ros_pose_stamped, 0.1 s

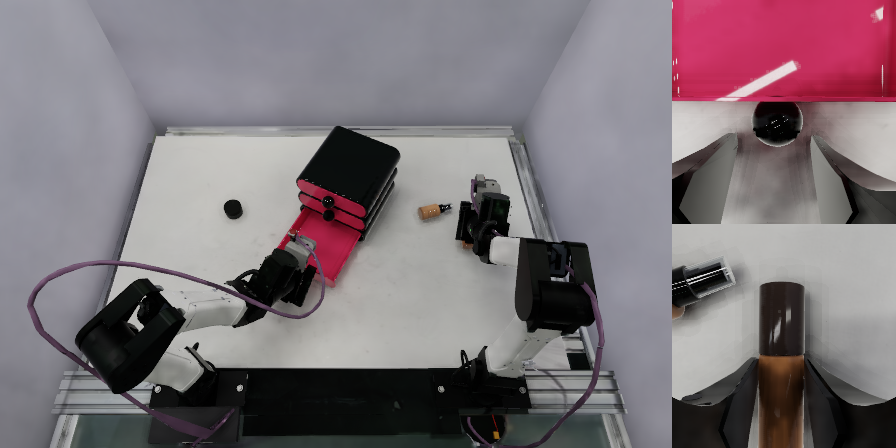R 407 -340 24, 76 -6 -65, -7 -100 0, 32. L 252 111 22, 64 -33 -70, -47 -88 -2, 58. Camera -147 7 965, 51 0 -86, 0 -100 0
right_pose: {position: {x: 0.4065, y: -0.3401, z: 0.0239}, orientation: {x: 0.907, y: -0.033, z: 0.419, w: 0.018}}
right_gripper: {position: 0.0315}
left_pose: {position: {x: 0.2516, y: 0.1115, z: 0.0223}, orientation: {x: 0.893, y: -0.229, z: 0.378, w: 0.086}}
left_gripper: {position: 0.0576}

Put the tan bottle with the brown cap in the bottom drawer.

right_pose: {position: {x: 0.4066, y: -0.3385, z: 0.0360}, orientation: {x: 0.909, y: -0.032, z: 0.415, w: 0.018}}
right_gripper: {position: 0.0000}
left_pose: {position: {x: 0.2550, y: 0.1054, z: 0.0441}, orientation: {x: 0.880, y: -0.222, z: 0.408, w: 0.100}}
left_gripper: {position: 0.0581}
